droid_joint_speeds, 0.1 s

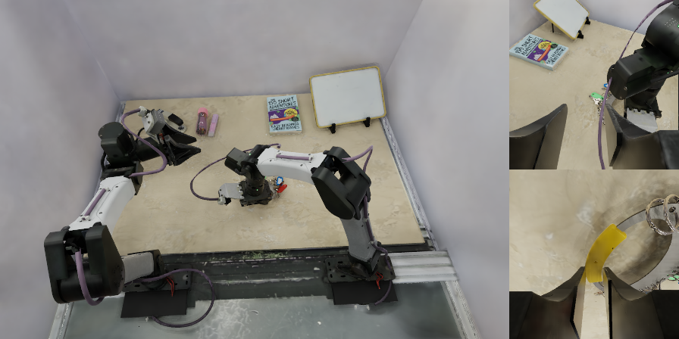R joints 51 118 85 -56 -5 -52, 236 -25 34, -7 7 -100, 97 23 -5, 19. L joints 6 72 42 26 73 -2, 314 171 266, 37 -93 -4, -92 -38 10, 39. Camera -149 13 879, 52 -2 -86, -4 -100 -1

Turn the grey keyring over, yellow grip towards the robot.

[-0.30, -0.66, -0.39, 0.19, -0.51, -0.19, 1.00, 0.00, 0.00, 0.00, 0.00, 0.00, 0.00, 0.54]
